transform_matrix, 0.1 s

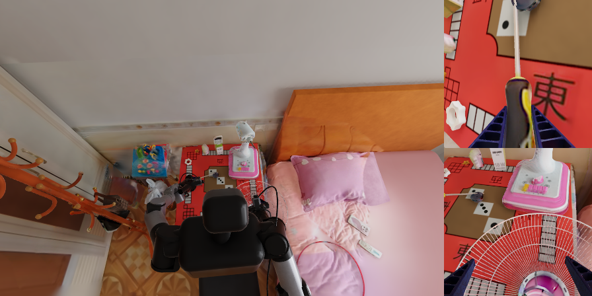R 249 -209 228, 81 14 -57, 16 -99 -3, 103. L 504 164 43, 57 -41 -71, -81 -17 -56, 29. Camera -95 -12 1511, 51 -3 -86, -9 -100 -2
right matrix: 0.567 0.156 0.809 0.249 0.065 -0.987 0.145 -0.209 0.821 -0.030 -0.570 0.228; gripper: 0.103
left matrix: -0.107 -0.812 0.573 0.504 -0.897 -0.169 -0.408 0.164 0.428 -0.558 -0.711 0.043; gripper: 0.029

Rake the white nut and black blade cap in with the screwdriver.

left matrix: -0.169 -0.833 0.527 0.489 -0.882 -0.110 -0.457 0.158 0.439 -0.543 -0.716 0.039; gripper: 0.000
